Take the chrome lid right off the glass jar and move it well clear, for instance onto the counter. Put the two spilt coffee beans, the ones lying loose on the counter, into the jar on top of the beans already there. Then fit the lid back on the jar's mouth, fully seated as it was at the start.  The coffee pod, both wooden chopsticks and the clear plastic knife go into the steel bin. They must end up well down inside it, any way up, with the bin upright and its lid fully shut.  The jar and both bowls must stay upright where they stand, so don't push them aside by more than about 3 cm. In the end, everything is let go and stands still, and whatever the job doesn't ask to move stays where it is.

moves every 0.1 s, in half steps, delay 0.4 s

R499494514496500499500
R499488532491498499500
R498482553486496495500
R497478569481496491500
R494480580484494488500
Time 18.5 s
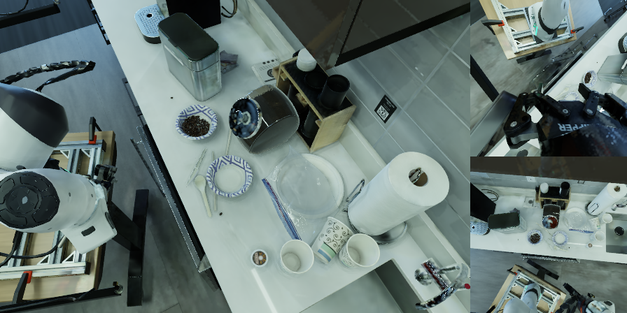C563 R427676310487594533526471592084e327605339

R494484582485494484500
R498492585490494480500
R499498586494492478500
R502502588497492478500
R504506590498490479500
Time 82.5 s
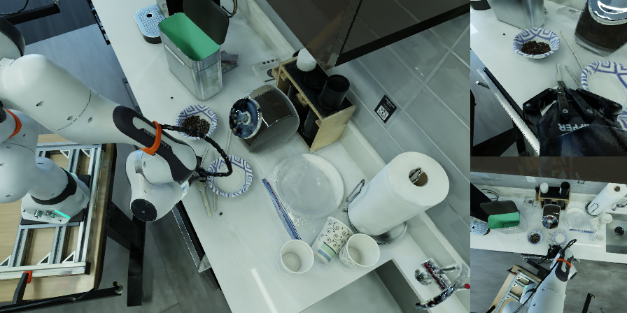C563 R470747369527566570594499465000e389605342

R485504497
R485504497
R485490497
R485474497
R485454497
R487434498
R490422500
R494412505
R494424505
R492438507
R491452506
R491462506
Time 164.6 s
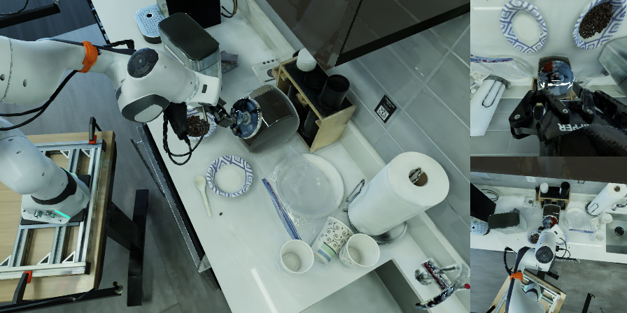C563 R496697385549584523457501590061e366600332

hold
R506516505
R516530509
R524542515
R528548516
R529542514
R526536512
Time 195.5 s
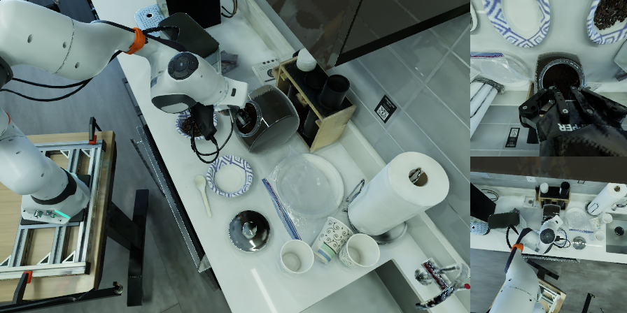C563 R508709390543588519456502590018e381603351

R411528534497508515500
R416530530497508515500
R422532529495510514500
R424532526495510514500
R426532523493510512500
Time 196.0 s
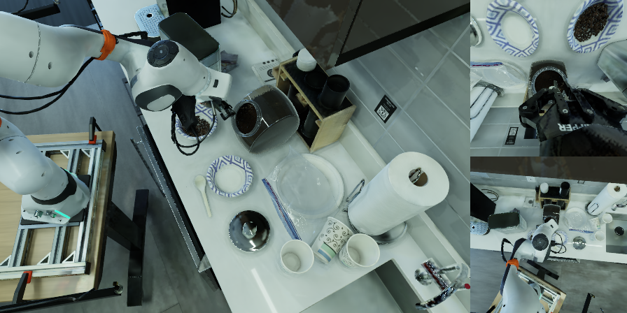C563 R494707395539590519457499590018e373600342

R428532524493510512500
R429532523493510512500
R431532524493510512500
R434534523493510512500
R434534523492510511500
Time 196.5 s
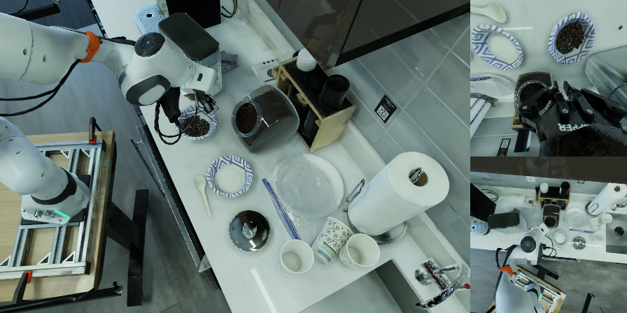C563 R482712403534592518460497592018e370599342

R435534524491510513511
R434536526491512513511
R437536528491512513507
R439536530492512511500
R439540532491510513500
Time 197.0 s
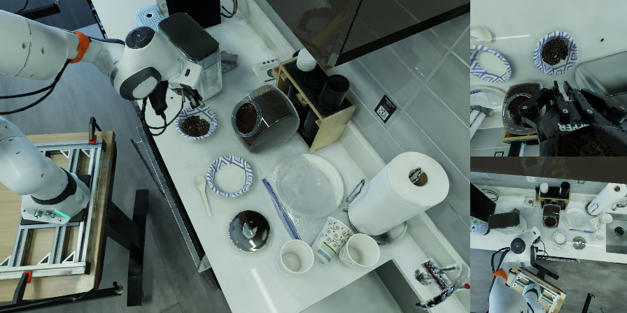C563 R470717411529594516463496593021e368599343

R441542534491510513500
R444544536489512512500
R445546539491512513500
R448546541488514513500
R449546542489514515500
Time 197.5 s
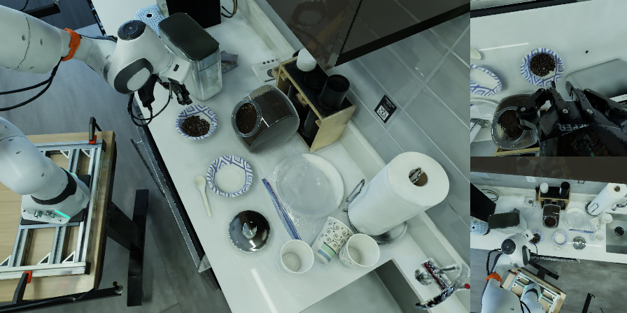C563 R458722418524596514467494594029e368599345

R453544547488514516500
R459542549488514516500
R475534538488512513500
R480532537489514512500
R484530535489514512500
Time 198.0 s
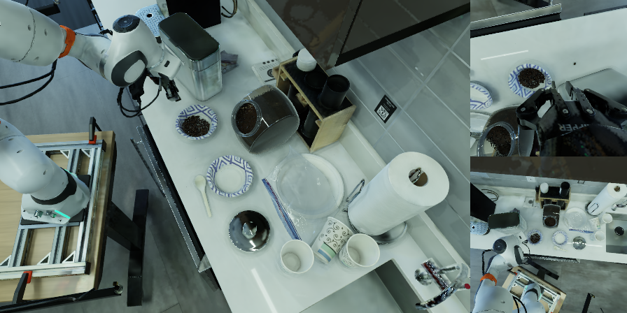C563 R447728427518598510472495596029e369600350

R485530534491514513500
R486528529489512512500
R488526526489512512500
R492522521490510510500
R493520520490510510500
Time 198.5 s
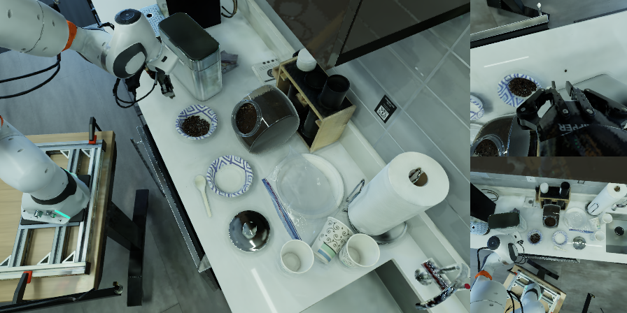C563 R442732434513599507476496597029e372601355

R493520520491510509500
R493520520491510509500
R493520517491510509500
R493518512490510507500
R495516506491508506500
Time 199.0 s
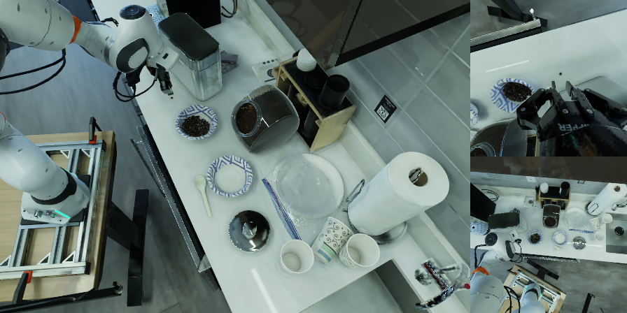C563 R440734438509600505479497598029e374602360

R498512503492508504500
R499512502492506504500
R498510499492506504500
R498510499492506504500
R500510500495506504500
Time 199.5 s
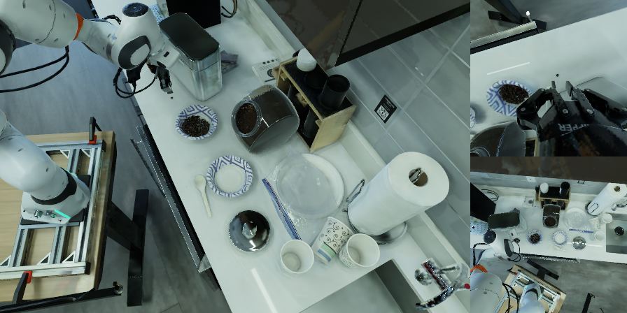C563 R440735440507600504480498598029e375603362

R502508501
R503506500
hold
hold
R502496497
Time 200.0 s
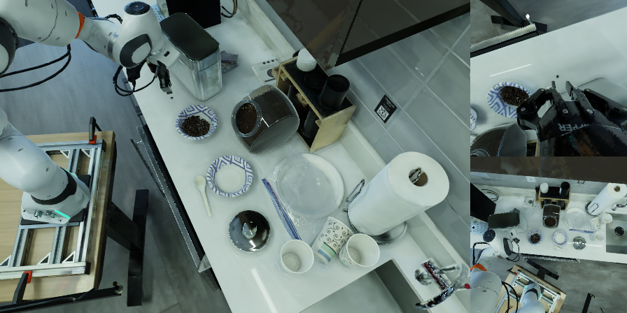C563 R439736440505600501482500598029e376603363

R500496497
R498496499
R498496499
R498496499
R498496499
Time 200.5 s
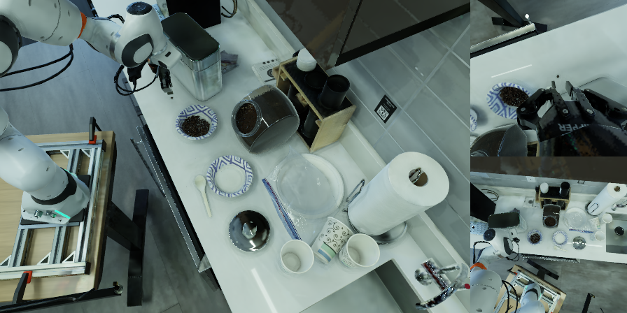C563 R440737440505600500483500599029e377604364

R498496499
R498516499
R498534499
R498534499
R499546502
R501550506
R502550507
R502548507
R502542507
R502536507
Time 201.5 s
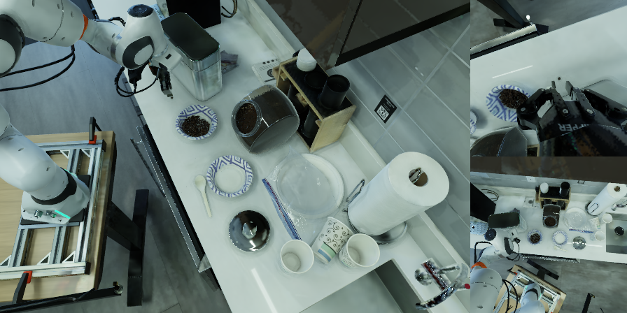C563 R439740439504600499483502599029e378604366

R502534507
R502532507
R502530507
R501528506
R501522506
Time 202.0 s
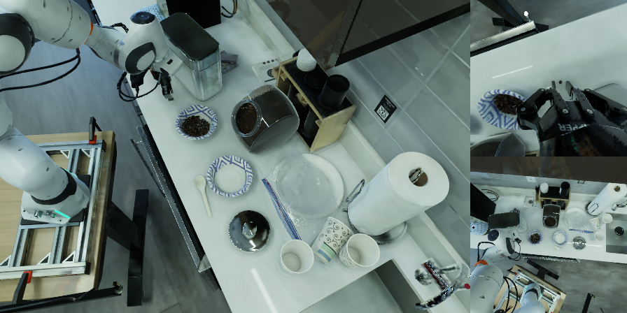C563 R439746440504600499483502598029e380606369

R501518506
R502516507
R502514507
R500512503
R499510502
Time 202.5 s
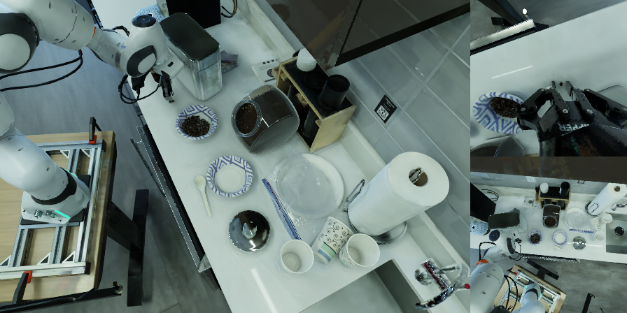C563 R439748440504600499483502598029e381607371

R500506500
R498506499
R498506499
R498506499
R498506499
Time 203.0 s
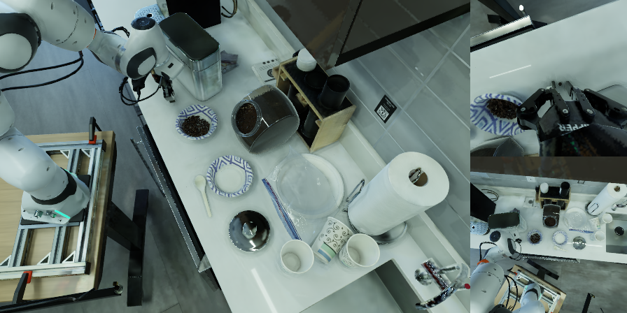C563 R439749440505600501483500599029e381607371

R498506499
R498506499
R498506499
R498506499
R498506499
R498504499
R498500499
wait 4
R498500499500500500472
R498500499500500500472
R497502498500500500475
R496502499500500500485
R496502499500498500494
R496502499500498500495
R496502499500498500494
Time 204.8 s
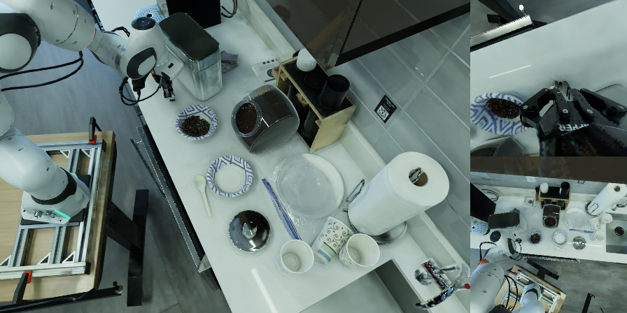C563 R440749440505600501483500599006e381607371

R496502499
R496502499
R496502499
R496502499
R496486499
R496472499
R496452499
R498432499
R498422496
R499420492
R497436490
R498454489
R498470489
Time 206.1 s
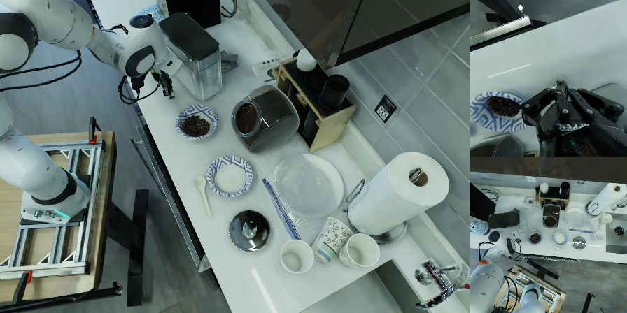C563 R440745442506600502483499598006e380606369

R498478489493500502494
R498480489493500502495
R500478490
R503478492
R505482496
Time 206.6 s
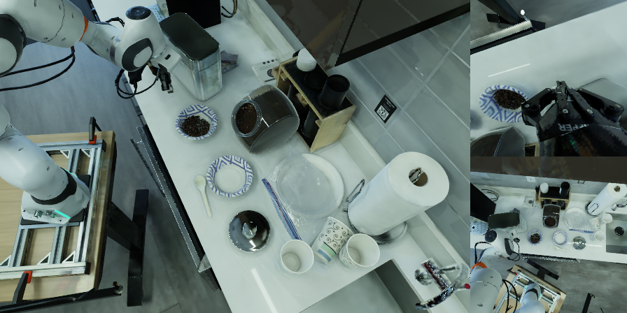C563 R439740442506600503483498598006e377604366

R504488498
R503496500
hold
R503504500
R503504500
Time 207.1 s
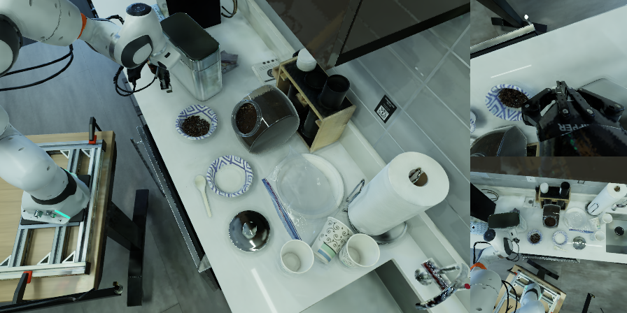C563 R439737440505600501483500599006e376604364

R503504500
R502504501
R502504501
R502504501
R502504501
